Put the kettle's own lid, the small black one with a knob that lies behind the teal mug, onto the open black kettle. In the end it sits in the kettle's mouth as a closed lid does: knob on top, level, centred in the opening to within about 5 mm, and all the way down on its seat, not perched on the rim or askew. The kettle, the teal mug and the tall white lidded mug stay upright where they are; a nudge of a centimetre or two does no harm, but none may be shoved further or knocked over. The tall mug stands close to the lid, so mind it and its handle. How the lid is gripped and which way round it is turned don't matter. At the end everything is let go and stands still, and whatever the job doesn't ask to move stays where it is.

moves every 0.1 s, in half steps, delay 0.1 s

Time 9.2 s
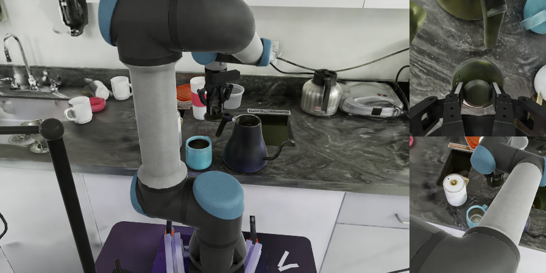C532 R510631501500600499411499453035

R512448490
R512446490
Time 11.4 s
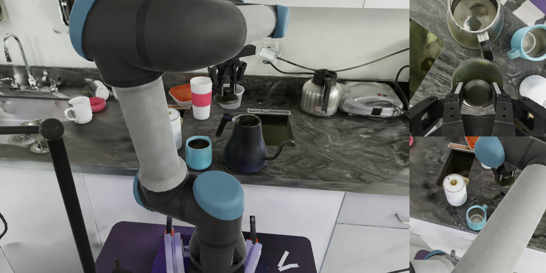C532 R519608487500600499411500453035

R522494468
R519496470
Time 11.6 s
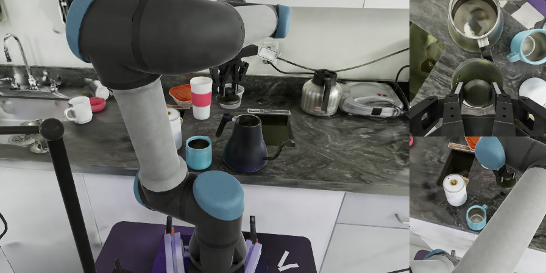C532 R520607485500600499411500453035

R518496474
R514498477
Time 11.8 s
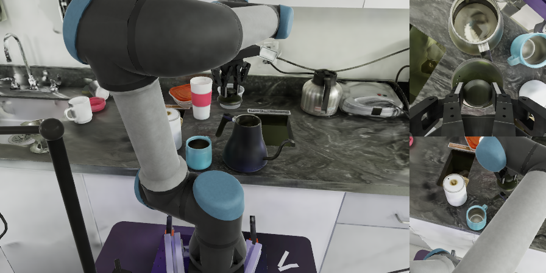C532 R522607483500600499411500453035

R513498478
R513500481
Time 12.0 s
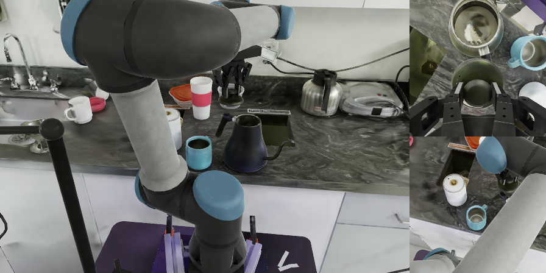C532 R522607482500600499411500453035

R513500481
R511502482
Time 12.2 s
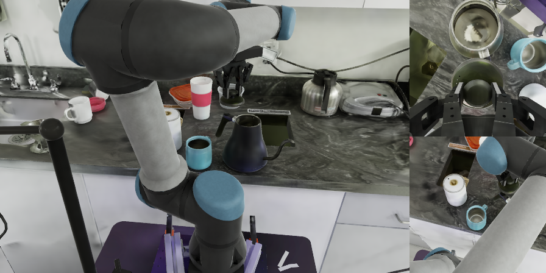C532 R523607481500600499411500453035

R510502484
R510502484
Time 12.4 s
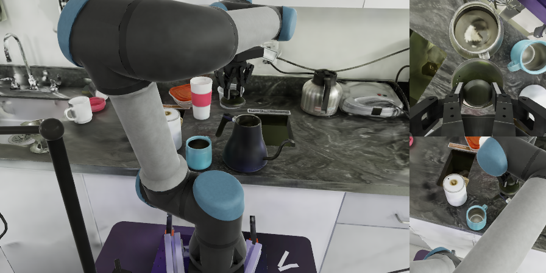C532 R523607481500600499411500453035

R510500487
R508500488
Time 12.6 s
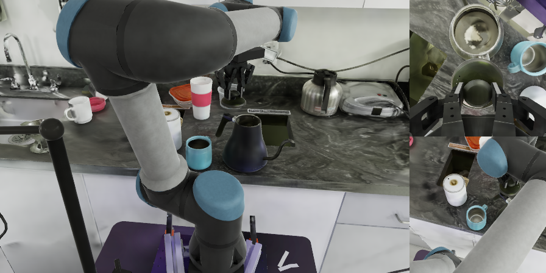C532 R524608480500600499411500453035

R508500488
R506500489
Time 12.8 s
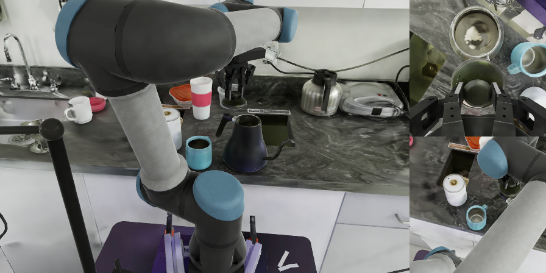C532 R524608479500600499411500453035

R506500489
R506500489
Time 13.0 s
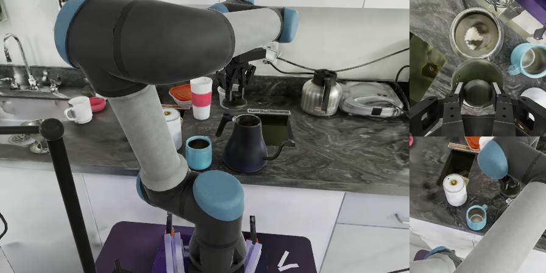C532 R525608479500600499411500453035

R506500489
R508500491
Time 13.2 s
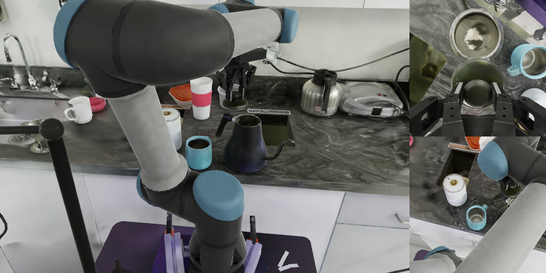C532 R525608478500600499411500453035

R506500492
R506500492
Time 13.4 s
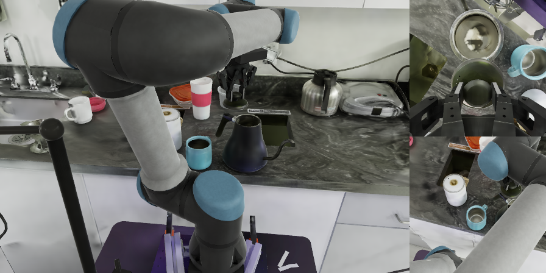C532 R525608478500600499411500453035

R505500490
R505500490
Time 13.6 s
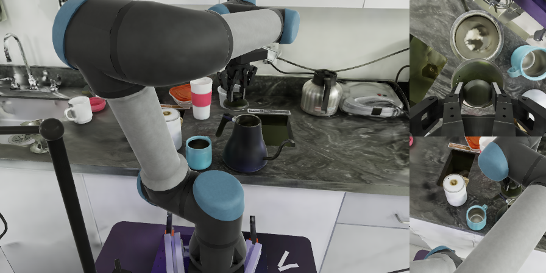C532 R525608478500600499411500453035

R505500490
R505500493
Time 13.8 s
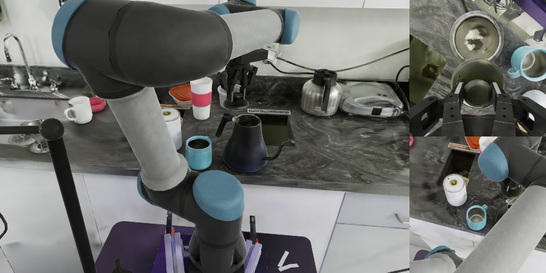C532 R526608477500600499411500453035

R505500493
R503500495
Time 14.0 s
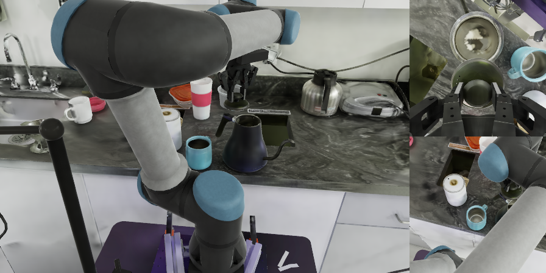C532 R526608477500600499411500453035

R503500497
hold
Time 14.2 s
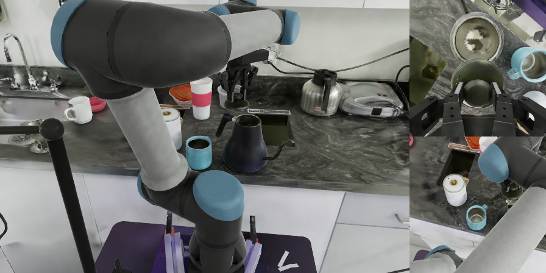C532 R526608476500600499411500454035

hold
hold
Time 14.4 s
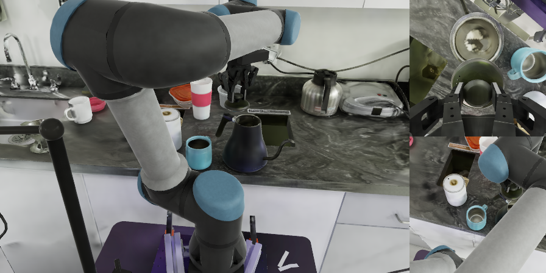C532 R526608476500600500411500454035

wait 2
R505500490
R511500480
R513500475
R515500469
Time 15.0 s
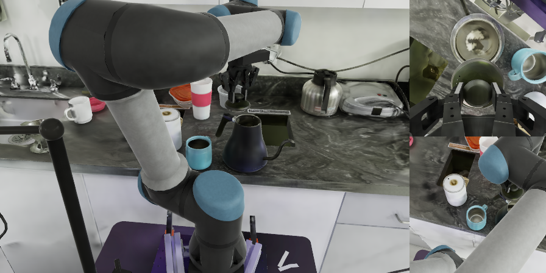C532 R527608475500600500411500454035

R517500464
R517500467
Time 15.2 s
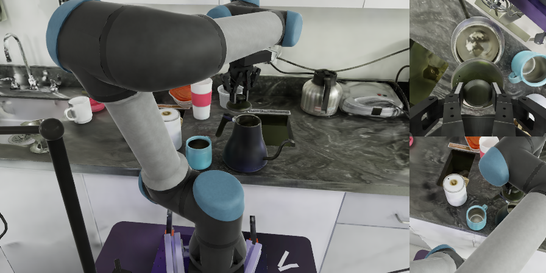C532 R528608473500600500411500454035

R518502466
R518502463
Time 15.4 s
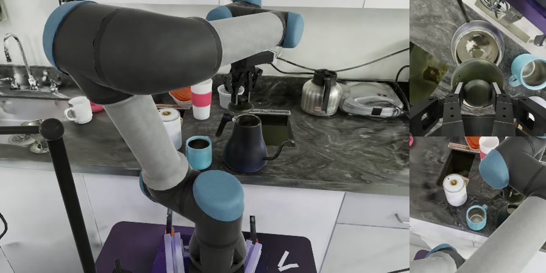C532 R529608471500600500411500454035

R517502467
R517504464
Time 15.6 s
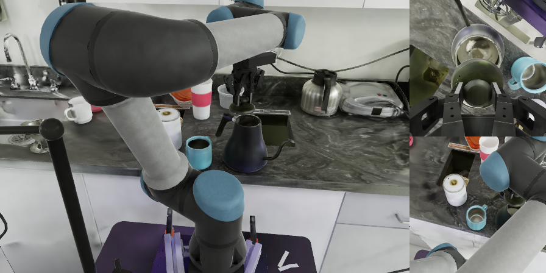C532 R530608469500600500411500454035

R518504463
R517506467
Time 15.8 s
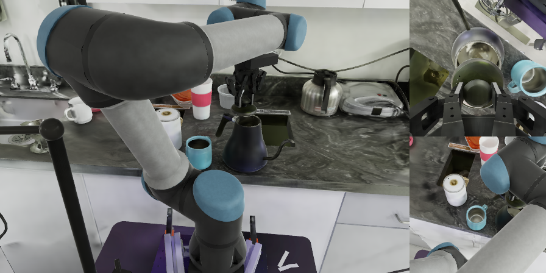C532 R531608467500600500411500454035

R515508471
R512510474
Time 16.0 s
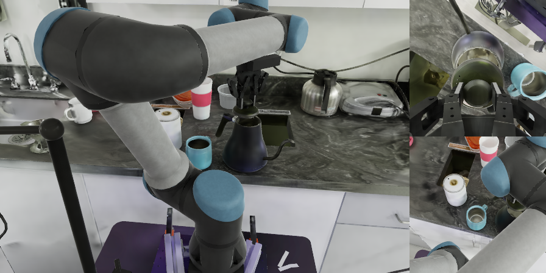C532 R532608465500600500411500454035

R510514478
R508516482
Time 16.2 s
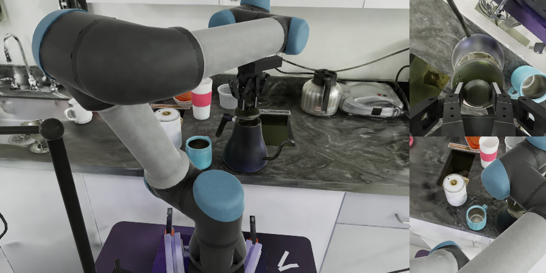C532 R533609464500600500411500454035

R505516488
R503516492
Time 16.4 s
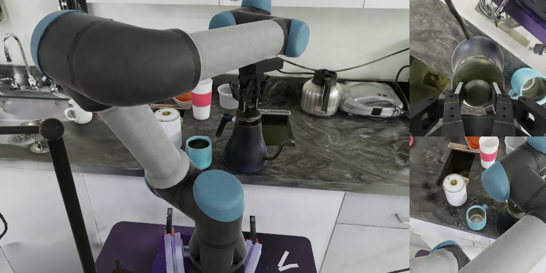C532 R534610463500600500411500454035

R502516496
R500516497
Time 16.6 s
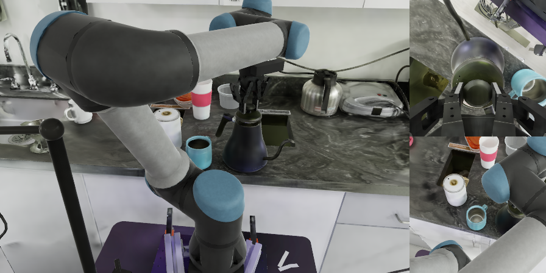C532 R534611462500600500411500454035

R502516499
R502514499
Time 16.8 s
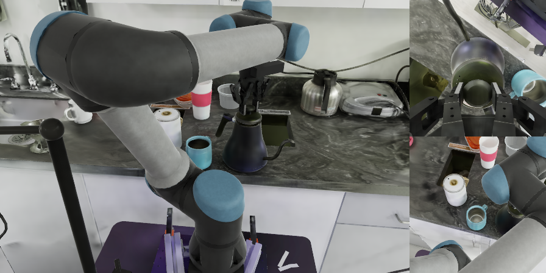C532 R534612462500600500411500454035

R500512500
R500512500
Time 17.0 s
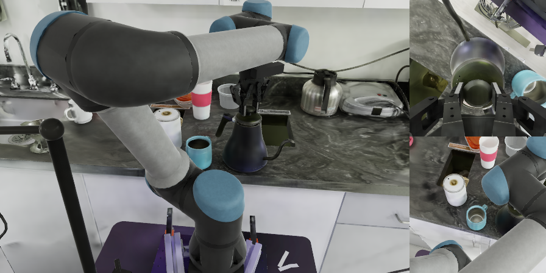C532 R534613462500600500411500454035

R500510500
R500508500
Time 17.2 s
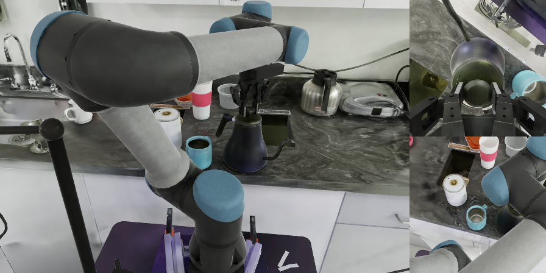C532 R534613462500600500411500454035

R500506500500500500524
R500504500500500500524
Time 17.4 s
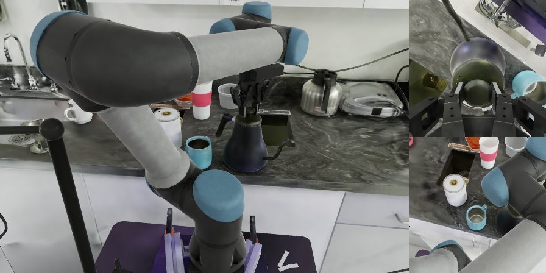C532 R534614462500600500411500454035

R500502500500500500524
R500502500500500500524
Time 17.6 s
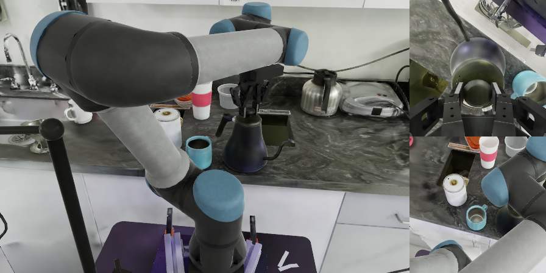C532 R534614462500600500411500454037

R500500500500500500523
R500500500500500500507
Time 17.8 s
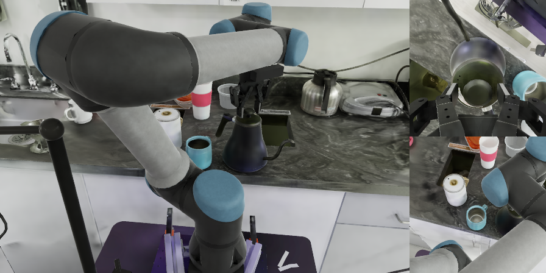C532 R534614462500600500411500454059

hold
hold
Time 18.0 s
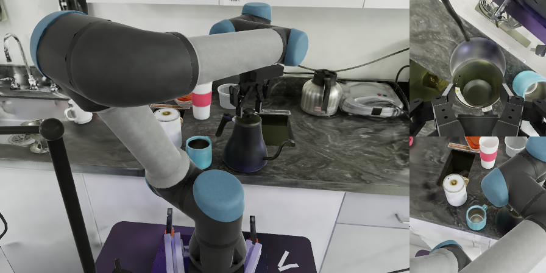C532 R534614462500600500411500454059

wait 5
R500492500500500500509
R500486500500500500509
R500474500500500500526
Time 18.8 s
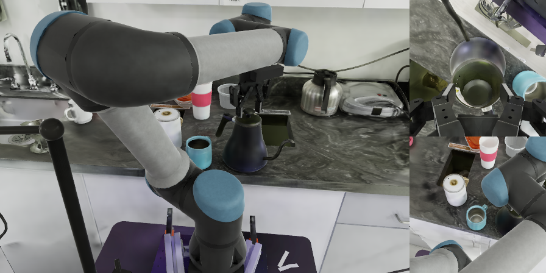C532 R534614462500600500411500454059

R500462500500500500526
R500466500500500500520
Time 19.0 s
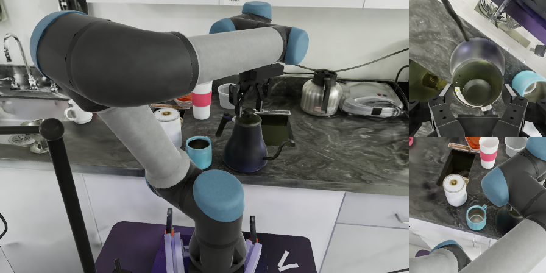C532 R534612462500600500411500454068

R500462500500500500517
R501458502500500500507
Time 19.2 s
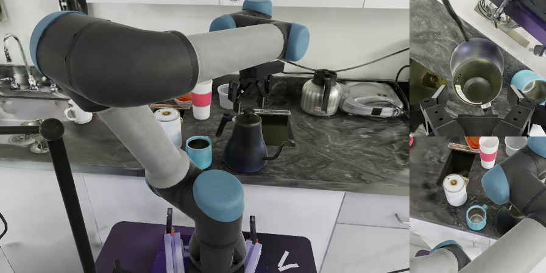C532 R534610462500600499411500454085

R501464502
R501460502
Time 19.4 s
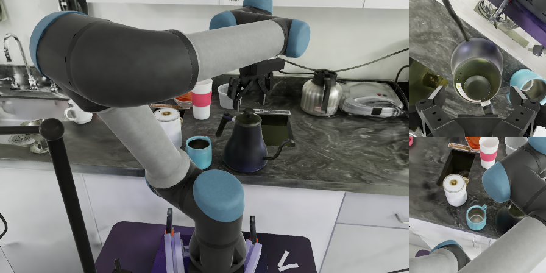C532 R534608462500600499411499454085

R501458502
R500462500
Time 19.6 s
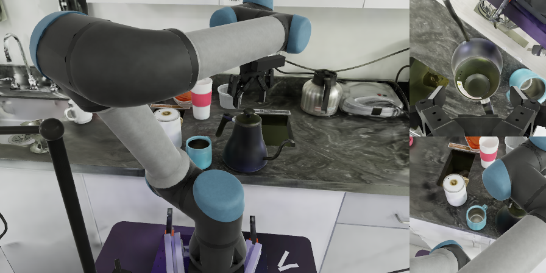C532 R534606462500600499411499454085

R500462500
R500460500
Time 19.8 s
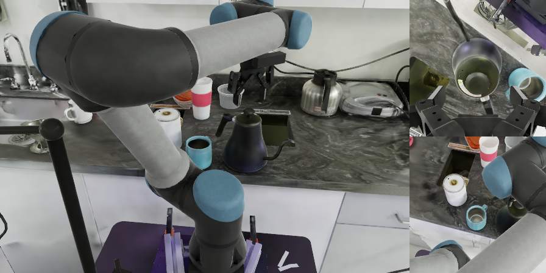C532 R534604462500600499411499454085

R500468500
R500476500
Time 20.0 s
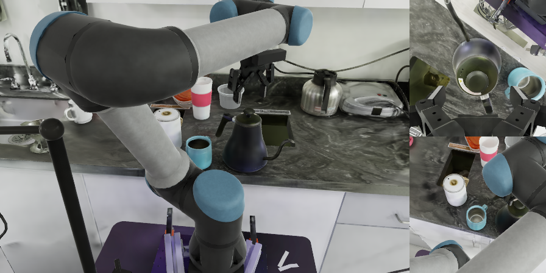C532 R534602462500600499411499454085

R501484502
R501490502
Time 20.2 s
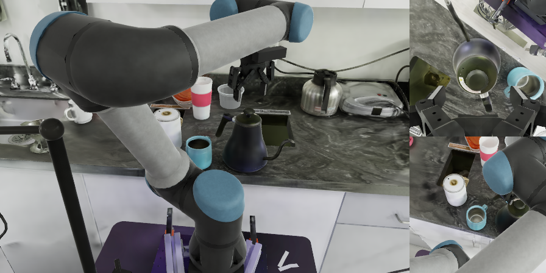C532 R534601462500600499411499454085

R501492502
hold
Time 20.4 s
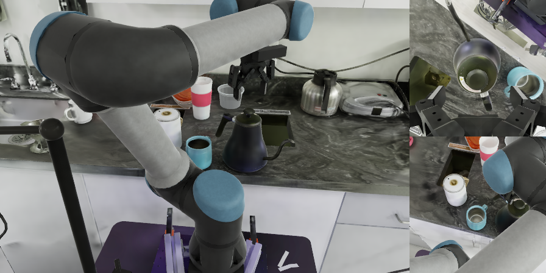C532 R534600462500600499411500454085

hold
hold
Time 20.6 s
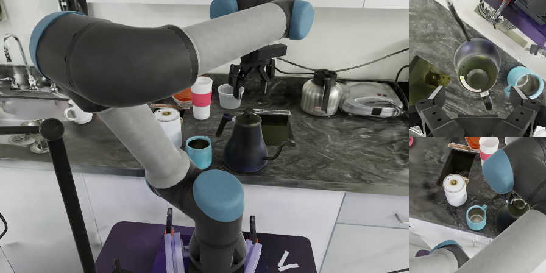C532 R534600462500600500411500454085

hold
hold
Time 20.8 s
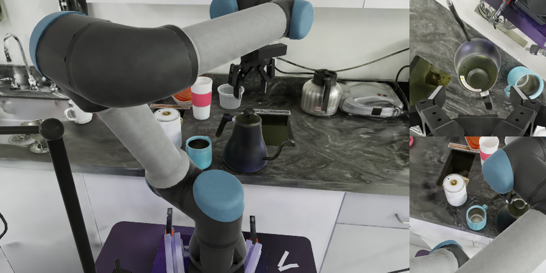C532 R534600462500600500411500454085

hold
hold
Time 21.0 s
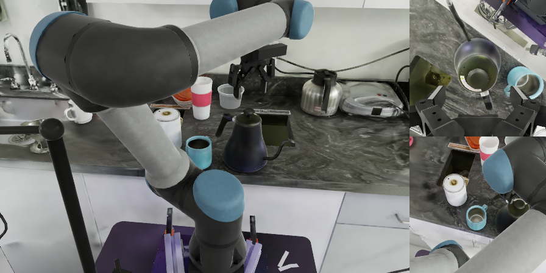C532 R534600462500600500411500454085

hold
hold
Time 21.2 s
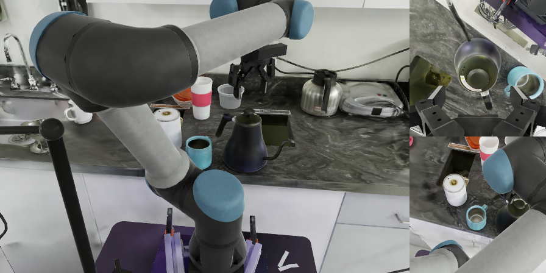C532 R534600462500600500411500454085

hold
hold
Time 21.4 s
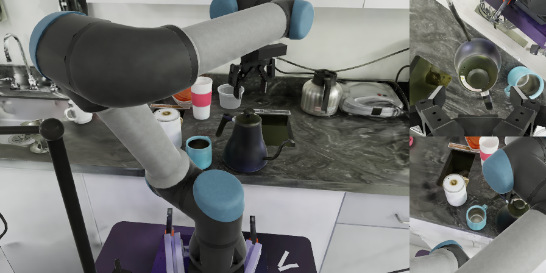C532 R534600462500600500411500454085

hold
hold
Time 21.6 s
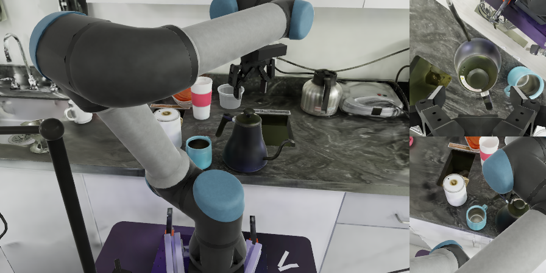C532 R534600462500600500411500454085

hold
hold
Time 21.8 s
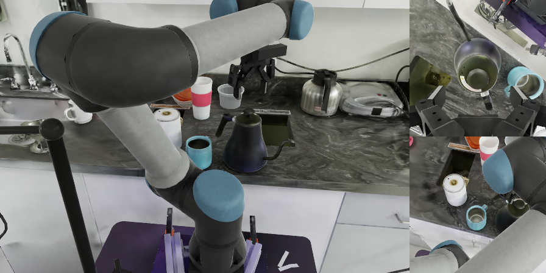C532 R534600462500600500411500454085

done
